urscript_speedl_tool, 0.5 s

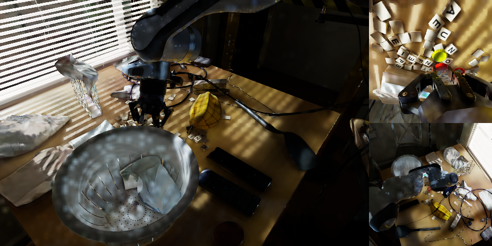R -107 508 551, -13 90 -40, 95 0 -31, 34. Camera 529, 0 65 76, 100 -1 0

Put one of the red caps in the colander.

speedl(in_tool([-0.009, 0.000, -0.019, 0.00, 0.00, 0.00]), a=5)
rq_move(254)
